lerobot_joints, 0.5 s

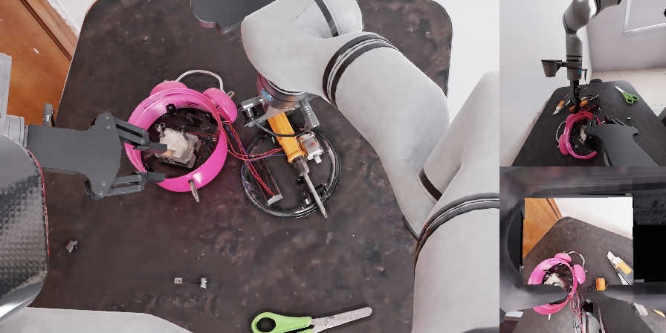R joints 53 121 -114 -42 -136 -51 185, 410 -24 20, 24 27 -93, 46 -88 -14, 28. L joints -18 -109 88 57 98 77 -69, 311 86 104, 11 -79 -61, -98 1 -20, 25. Camera 1 -200 847, 37 22 -90, 8 -98 -20
{"right_j1.pos": 53.4, "right_j2.pos": 120.5, "right_j3.pos": -113.9, "right_j4.pos": -41.6, "right_j5.pos": -135.8, "right_j6.pos": -51.0, "right_j7.pos": 184.9, "right_grip.pos": 43, "left_j1.pos": -18.4, "left_j2.pos": -109.3, "left_j3.pos": 87.5, "left_j4.pos": 56.8, "left_j5.pos": 97.7, "left_j6.pos": 77.5, "left_j7.pos": -69.4, "left_grip.pos": 38}

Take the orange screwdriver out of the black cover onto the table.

{"right_j1.pos": 53.8, "right_j2.pos": 119.8, "right_j3.pos": -114.9, "right_j4.pos": -41.4, "right_j5.pos": -134.3, "right_j6.pos": -50.6, "right_j7.pos": 184.9, "right_grip.pos": 14, "left_j1.pos": -18.4, "left_j2.pos": -109.3, "left_j3.pos": 87.5, "left_j4.pos": 56.8, "left_j5.pos": 97.7, "left_j6.pos": 77.5, "left_j7.pos": -69.4, "left_grip.pos": 37}
